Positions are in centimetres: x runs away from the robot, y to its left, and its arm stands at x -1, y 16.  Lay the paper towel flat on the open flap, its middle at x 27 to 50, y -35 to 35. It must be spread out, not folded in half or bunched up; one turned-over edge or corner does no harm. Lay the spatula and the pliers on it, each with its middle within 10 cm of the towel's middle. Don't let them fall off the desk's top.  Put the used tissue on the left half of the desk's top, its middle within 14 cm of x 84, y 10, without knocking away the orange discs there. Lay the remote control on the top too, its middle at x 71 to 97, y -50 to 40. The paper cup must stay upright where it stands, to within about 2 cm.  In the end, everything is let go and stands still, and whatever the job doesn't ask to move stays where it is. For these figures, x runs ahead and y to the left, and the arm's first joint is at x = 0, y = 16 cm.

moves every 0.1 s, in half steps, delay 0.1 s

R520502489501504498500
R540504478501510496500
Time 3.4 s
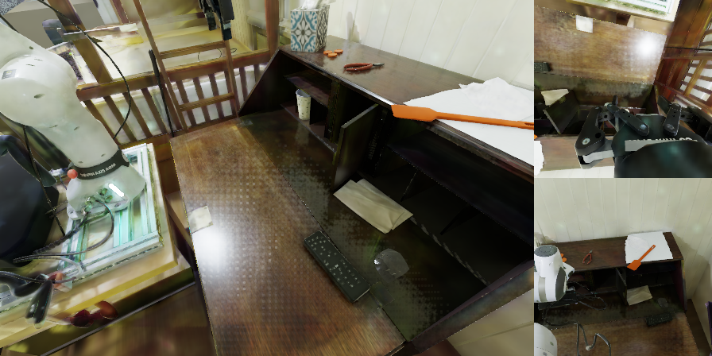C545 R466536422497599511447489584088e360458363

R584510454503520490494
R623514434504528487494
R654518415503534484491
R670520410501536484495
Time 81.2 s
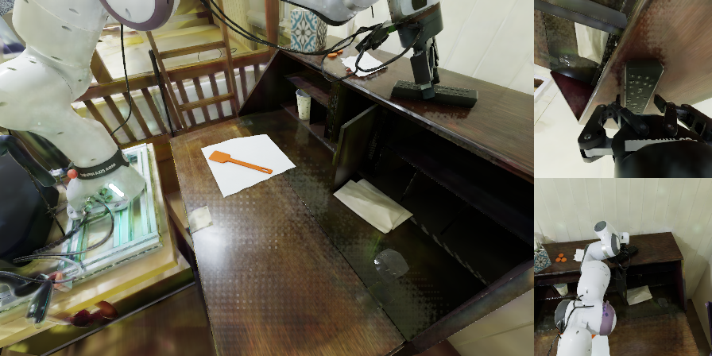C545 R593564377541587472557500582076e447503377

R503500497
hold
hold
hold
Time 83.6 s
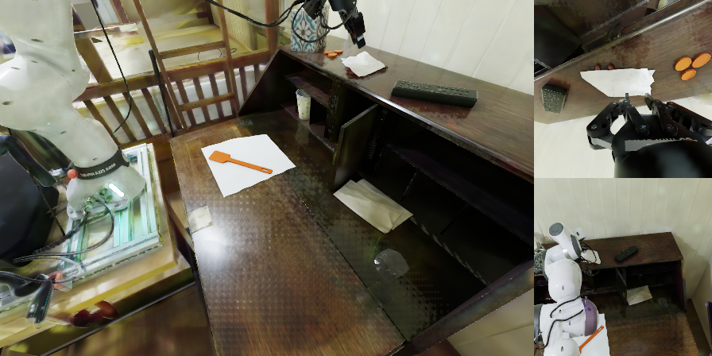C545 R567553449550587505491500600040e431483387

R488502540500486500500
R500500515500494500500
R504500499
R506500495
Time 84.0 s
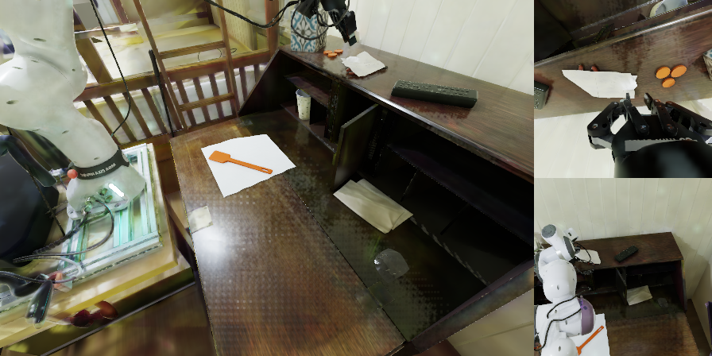C545 R564553454550587507484501599038e431483389

R506500495
R506500495
R506500495
R504500499
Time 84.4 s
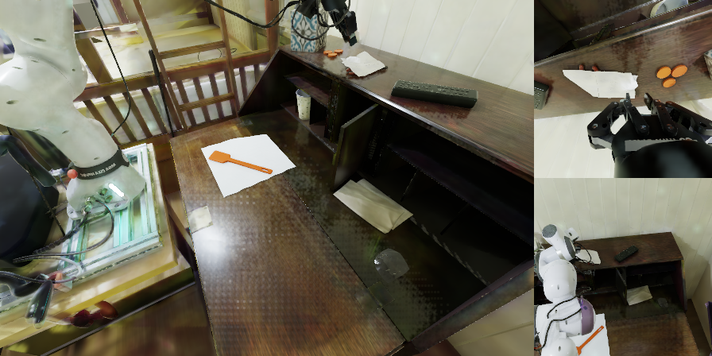C545 R565553454549587507485501599038e431483389

hold
R501498504
R501498502
hold
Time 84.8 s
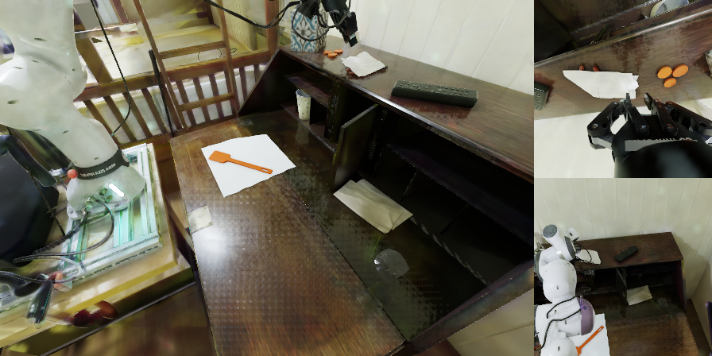C545 R565554454549587507485500599038e431483389

hold
hold
hold
hold
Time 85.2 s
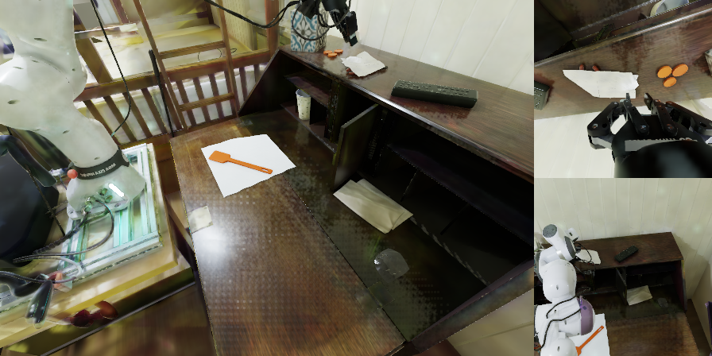C545 R565553454549587507485500599038e431483389

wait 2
R506522502
R512540501
R514554502
R513560504
R513552506
R509542505
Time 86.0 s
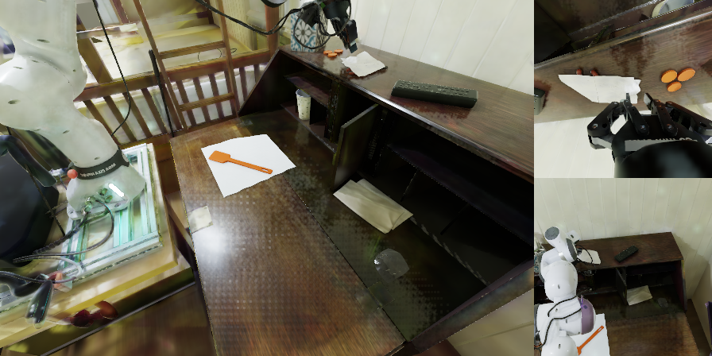C545 R566559453548587507485500599038e432485390

R507532504
R506526502
R506520502
R504514501
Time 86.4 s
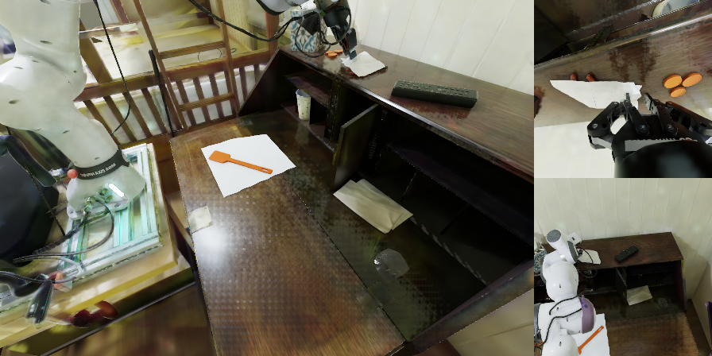C545 R566564454548587508485500599038e434486390

R504510501
R504508501
R504508501
R504508501
R502508499
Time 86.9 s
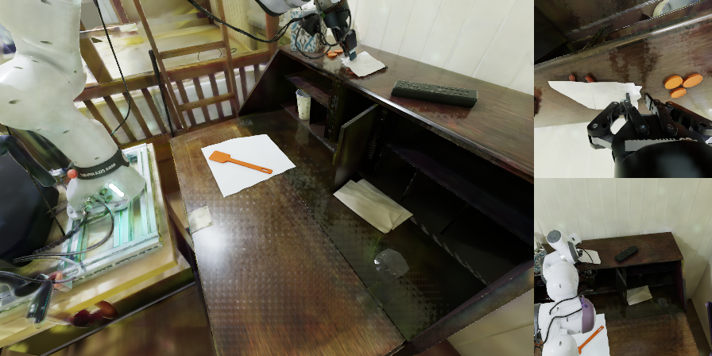C545 R566564454548587508484500599038e434487390

R502508499
R501504498
hold
hold
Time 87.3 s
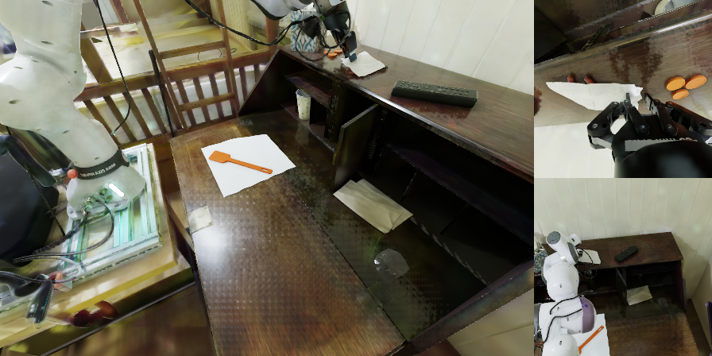C545 R567565454549587507485501599038e434487390

hold
hold
R498498499500500500462
R498498499500500500462
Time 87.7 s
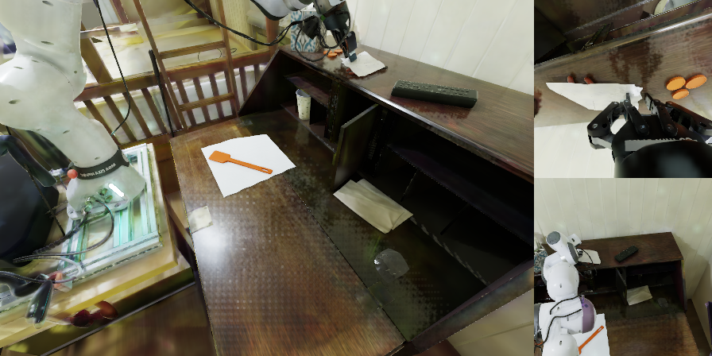C545 R567565454549587507485500599034e434487390

R498498499500500500466
R498498499500500500476
R498498499500500500486
R498498499500500500491
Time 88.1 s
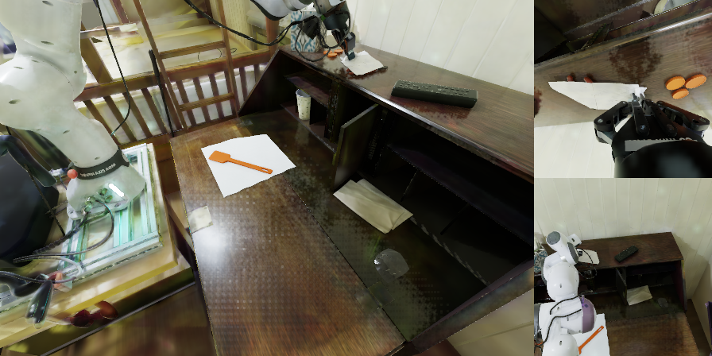C545 R567565454550587507485500599009e434487390

R498498499500500500491
R498498499500500500491
R509480511508500502491
R521462523516498503491
R527456535527498506491
R533462545535496508491
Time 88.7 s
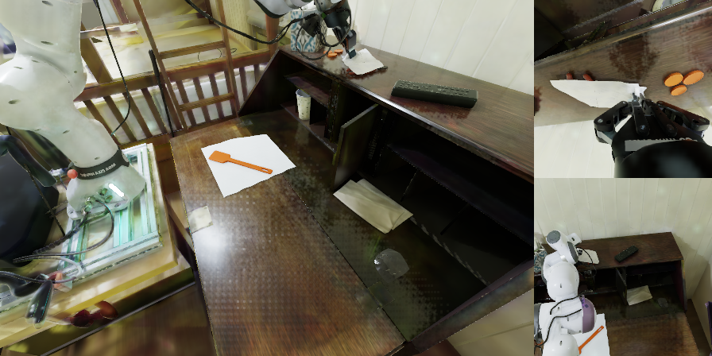C545 R568562455550586509486497599009e435487390

R536478548539494509491
R539492551541492510491
R542502558543492508491
R545504561543492508491
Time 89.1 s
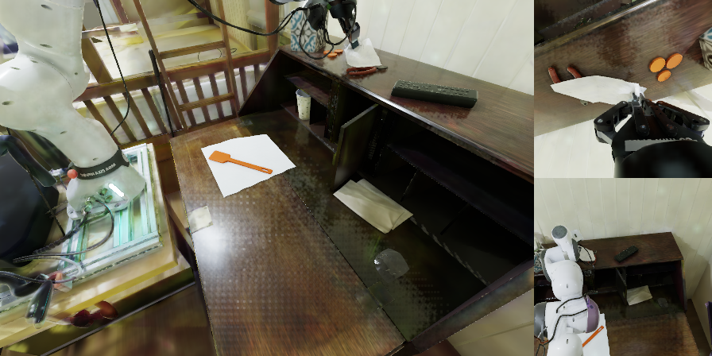C545 R570558460547585524487481597009e437489388

R545510567542492506491
R545512569538492505491
R543518573534492504491
R541520574532492505491
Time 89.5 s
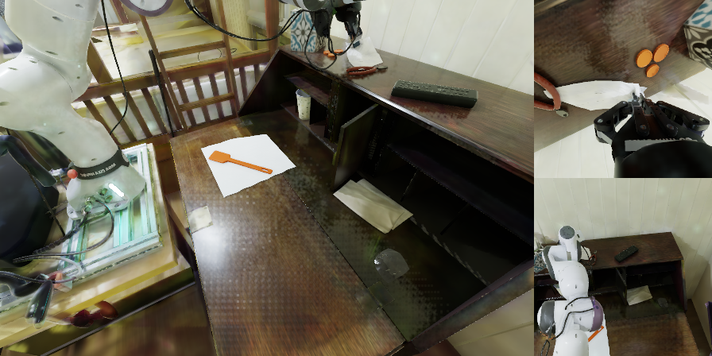C545 R574560470544581539486463592009e443497387

R536514554524492503491
R531508536516494501491
R524500519513494499491
R519496512510496501491
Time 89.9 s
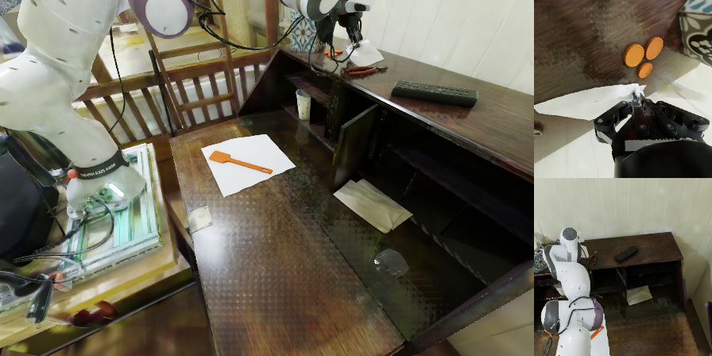C545 R577562475542579545486457589009e446504389

R514494510508496500491
R512494508508494500491
R510498507506494500491
R507498504
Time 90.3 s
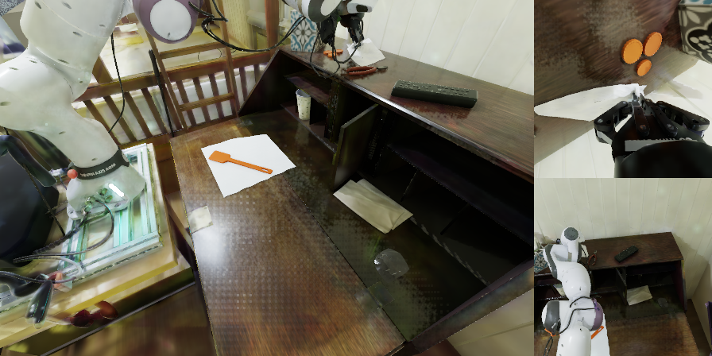C545 R578562477542577549484454587009e447506389

R504500501
hold
hold
R496498499
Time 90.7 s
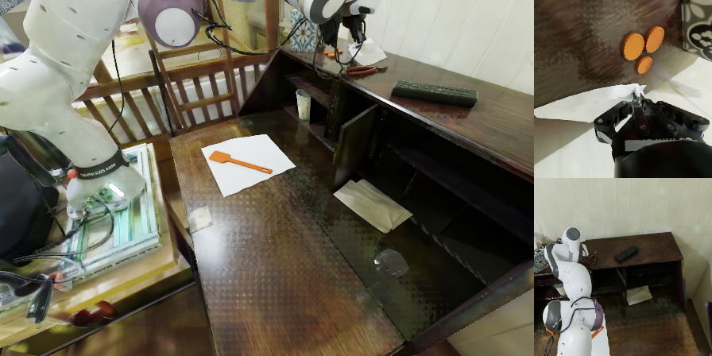C545 R579562477542576550483453586009e447508389

R496498499
R497500497
hold
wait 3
R497500497498502501524
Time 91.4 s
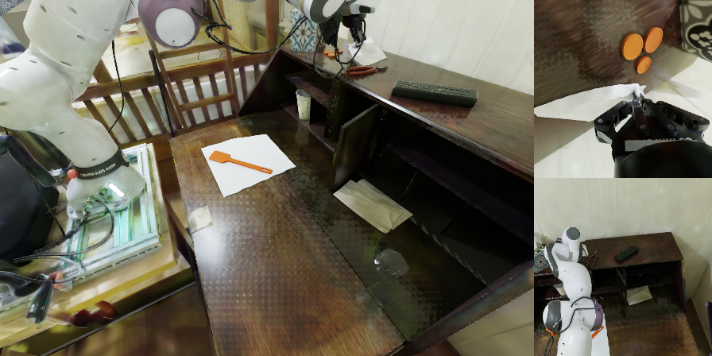C545 R579562477541576550483453586009e447508389

R497500497498502501524
R499500498498502499523
R499498498498502499513
hold
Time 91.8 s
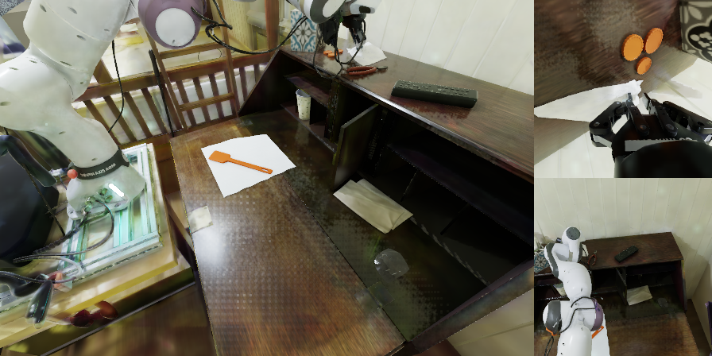C545 R579562477541576550483453586033e447508389

hold
hold
hold
hold
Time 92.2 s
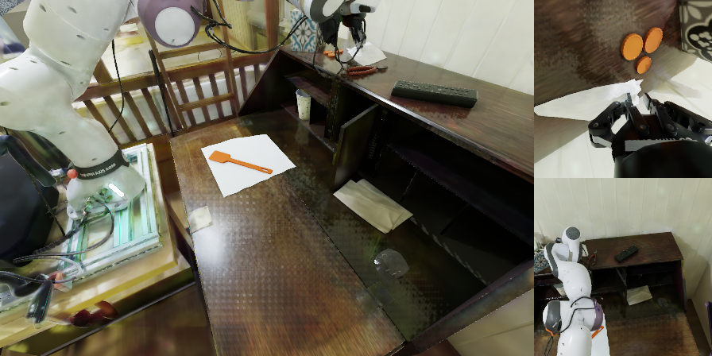C545 R579561477541576549483453587033e447507390

hold
hold
hold
hold
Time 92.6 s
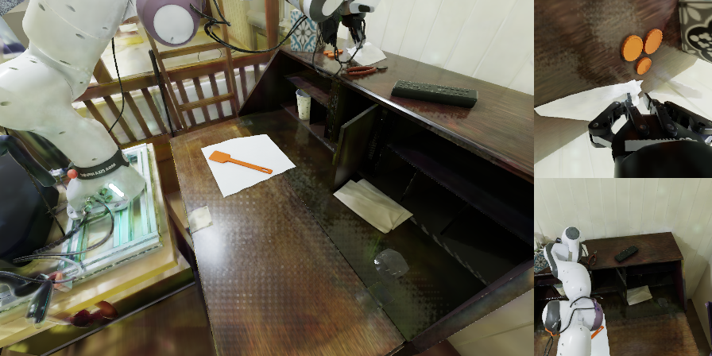C545 R578561477541577549484453587033e447507390

hold
hold
R498478491
R497456482
R491440443489500501500
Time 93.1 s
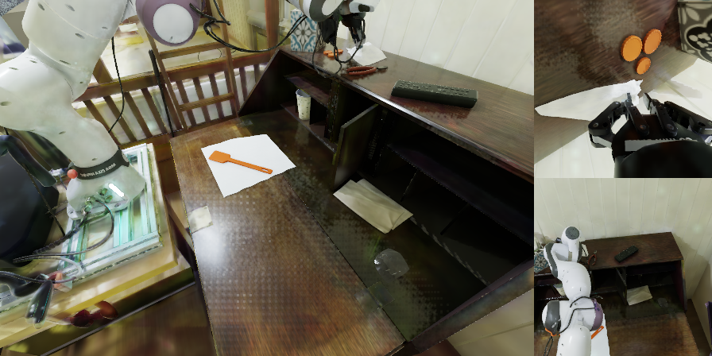C545 R579560476542577549484453587033e446505389

R487436407480498505500
R483460366466498511500
R481484343454498514500
R481504334448498514506
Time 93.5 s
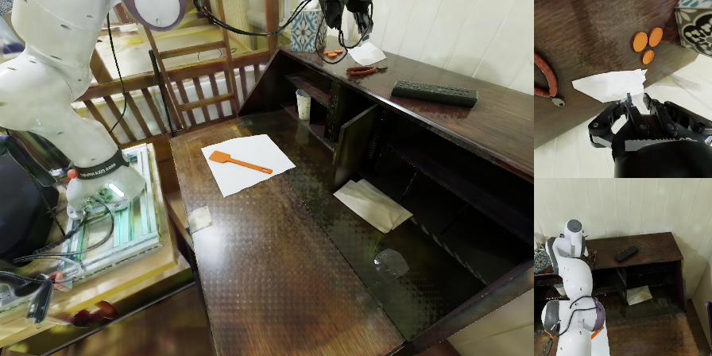C545 R578551460540583538487464592033e444499385

R483514337448498514506
R484518356450496515506
R483516370454496514500
R490510399463494512500
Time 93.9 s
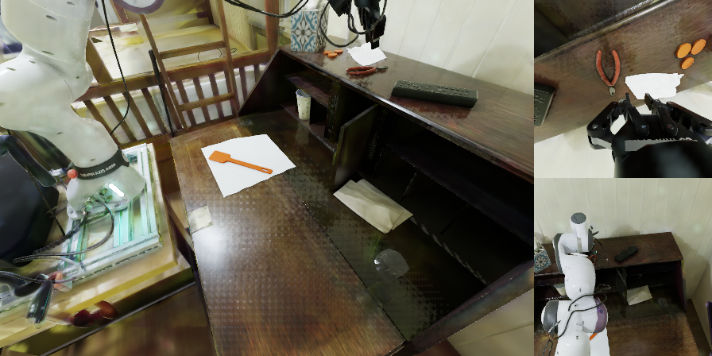C545 R576553435534593514491488599040e442494383

R494506421470494510500
R498504458481492507500
R500502485489492503500
R501502502493492502500
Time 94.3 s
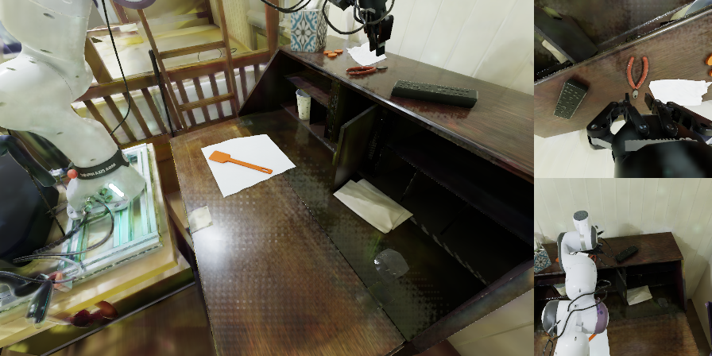C545 R575554425531595504493498600040e441493382

R502502507495490503500
R502502507495492503500
R502500507498492501500
R506502508498492501500
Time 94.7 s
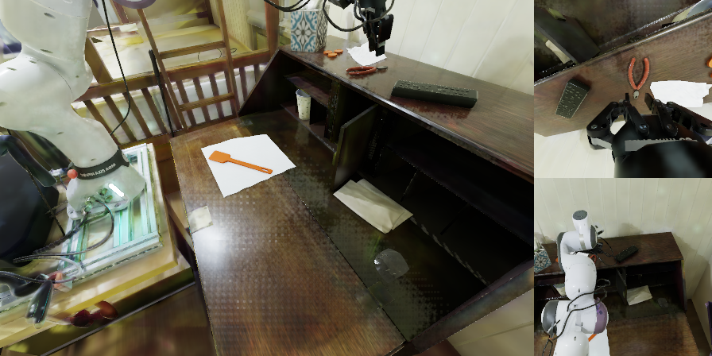C545 R575553425530595503492500600040e441494382

R507506506
R507508504
R507508504
R505504504
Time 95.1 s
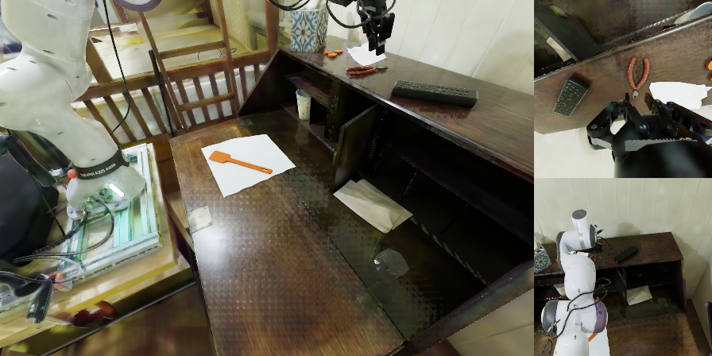C545 R575554425529596502489501599040e442495383

hold
R499498502
R497496503
R498498501
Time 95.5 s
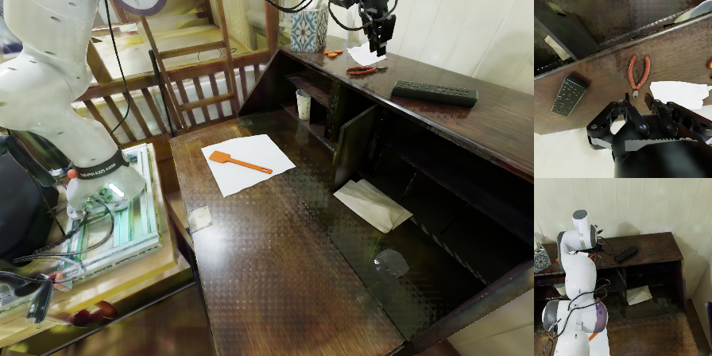C545 R576554425529596503489501599040e443496383

hold
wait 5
R510518503500504500500
R521538508500506500500
R524552509501506498500
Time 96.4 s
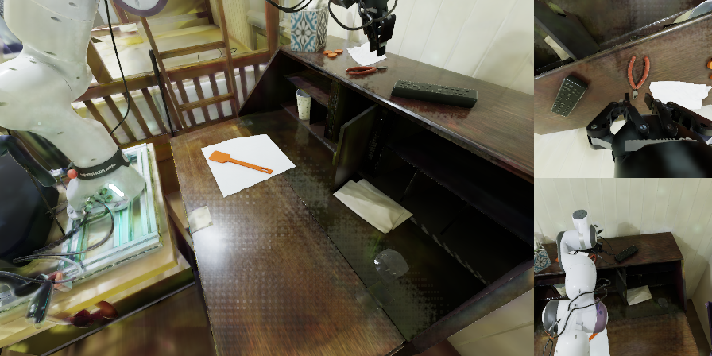C545 R576555425529596503489501599040e443497383

R524558511501508498500
R522548511501508496500
R519534512502506494500
R518522509502506494500
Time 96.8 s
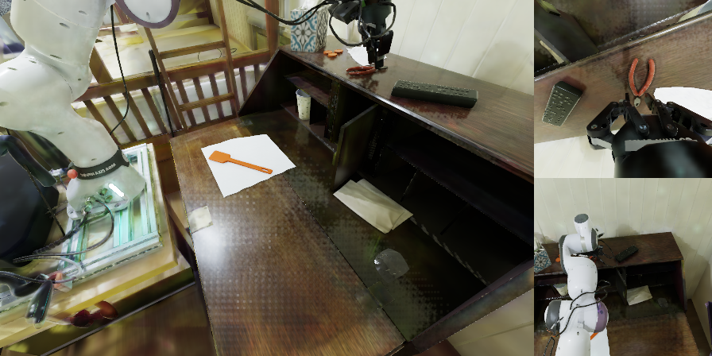C545 R577564426527596502490501599040e445501384

R516518509502506494500
R517510507502506492500
R517506507502506492500
R515502506502504492500
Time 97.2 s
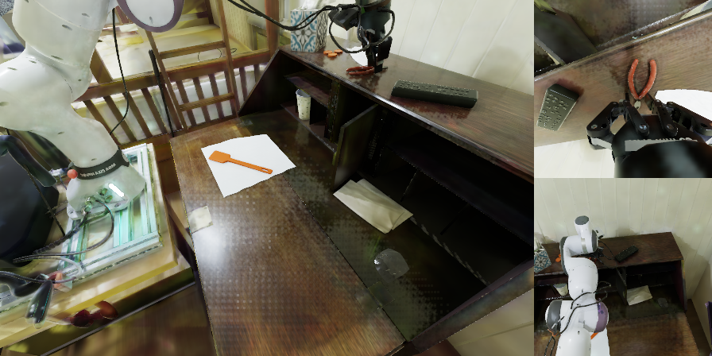C545 R577566426527596502490500600040e446502384

R513502506500504494500
R513502506500504494500
R513502506500504494500
R511502505502504494500
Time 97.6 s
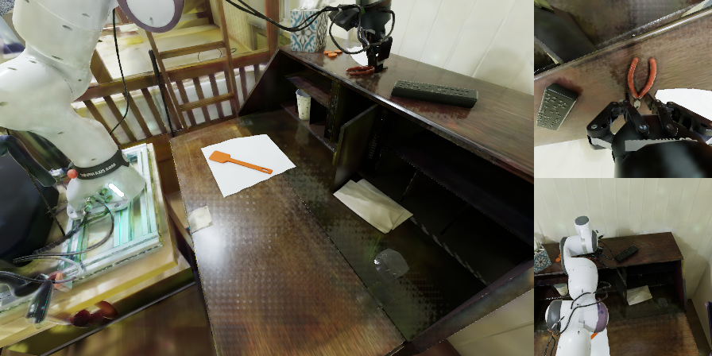C545 R578566426528596502490500600040e446502384

R508502502
hold
hold
hold
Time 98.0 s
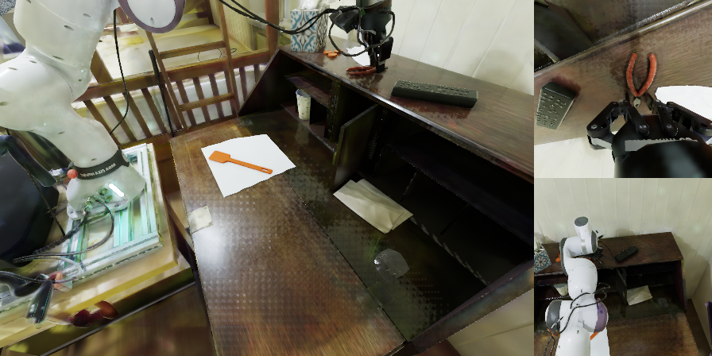C545 R579566427530595502492500600040e446502385

R496500501
R496500501
R496498501
R496498501
R496498501
R496498501
R496498501
R496498501499500502460
R496498499499500502460
R496498499499500502463
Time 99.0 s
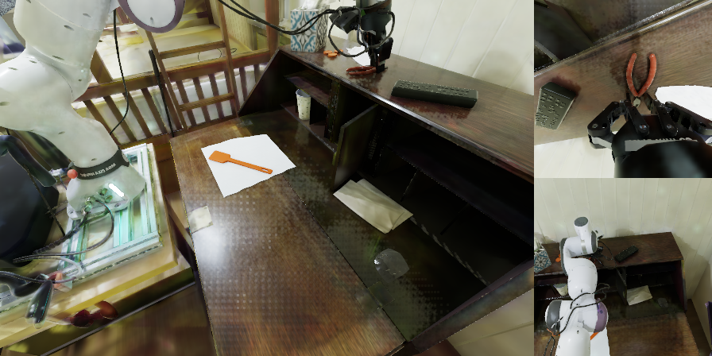C545 R579566427530595503492500600026e446502385

R497500497499500502474
R497500497499500502484
R497500497499500502487
R497500497499500502487
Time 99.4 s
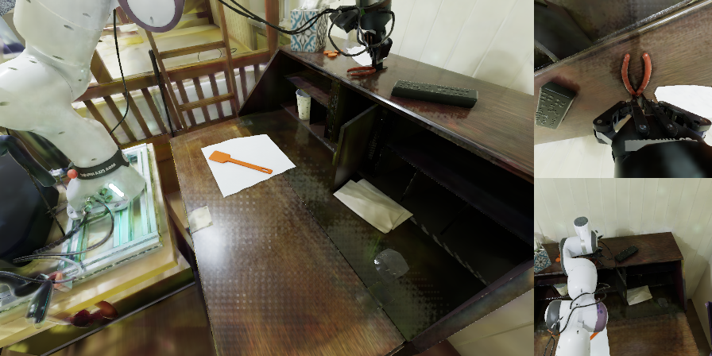C545 R579566427530595503492500600013e446502385

R497500497499500502487
R497500497
R497500497
R497502497
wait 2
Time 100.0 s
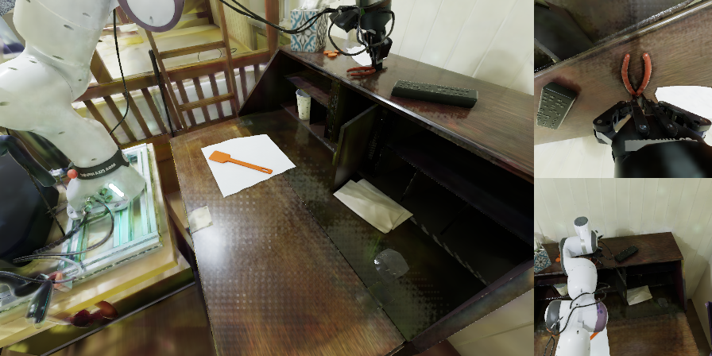C545 R579566427530595502492500600013e445501384

hold
R490472497
R481444494
R438420484500504500490
R398406477502508499490
R349430467502512501490
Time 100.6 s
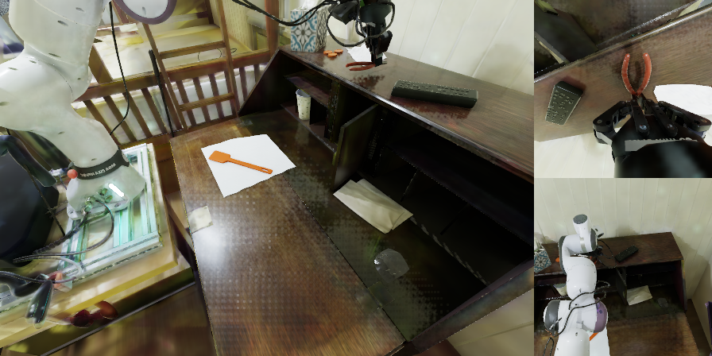C545 R574559425529596501494501600013e440494383

R318458460501516498490
R296510457500518500490
R270576458496518505490
R258652467495516511490
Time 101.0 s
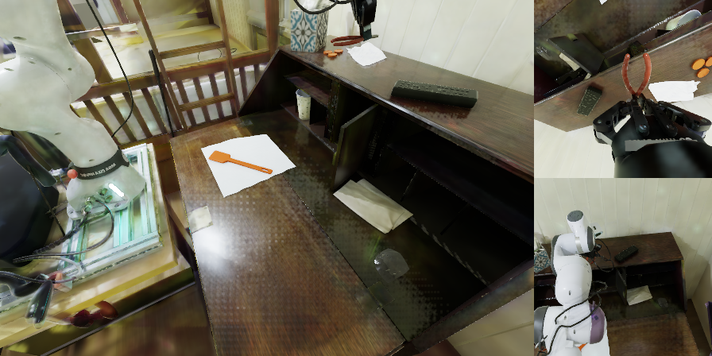C545 R558541419536593501504497600013e423474378

R254702472496516515490
R265728478496516515490
R289716481497516510490
R331672488501516498490
